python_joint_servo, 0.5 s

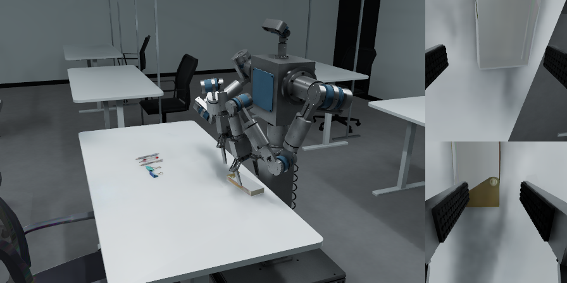R joints 150 -101 -131 -92 56 124 -26, 252 17 113, -5 24 -97, 98 19 0, 53. L joints -102 -108 146 -119 -21 148 2, 218 155 63, -25 3 -97, -95 -22 23, 92. Camera 951 1673 861, -32 -88 -34, -94 35 0
right.servo_j([2.610, -1.760, -2.288, -1.603, 0.970, 2.172, -0.461])
right.gripper.move(0.053)
left.servo_j([-1.780, -1.890, 2.547, -2.077, -0.375, 2.583, 0.038])
left.gripper.move(0.092)

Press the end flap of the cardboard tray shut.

right.servo_j([2.615, -1.761, -2.283, -1.604, 0.970, 2.179, -0.460])
right.gripper.move(0.055)
left.servo_j([-1.855, -1.813, 2.557, -2.080, -0.547, 2.528, -0.060])
left.gripper.move(0.093)
